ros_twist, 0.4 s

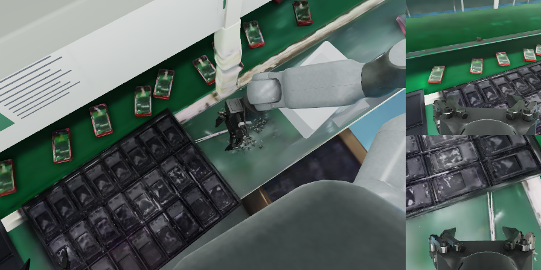R 395 -248 38, 7 33 -94, 98 -19 0, 89. L 302 321 224, 79 -24 -57, -29 -96 1, 89. Camera 114 -9 1080, 29 -17 -94, -51 -86 0

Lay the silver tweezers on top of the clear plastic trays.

right_twist: {linear: {x: 0.031, y: 0.000, z: 0.001}, angular: {x: 0.00, y: 0.02, z: -0.03}}
right_gripper: {position: 0.089}
left_twist: {linear: {x: 0.000, y: 0.000, z: 0.000}, angular: {x: 0.00, y: 0.00, z: 0.00}}
left_gripper: {position: 0.089}
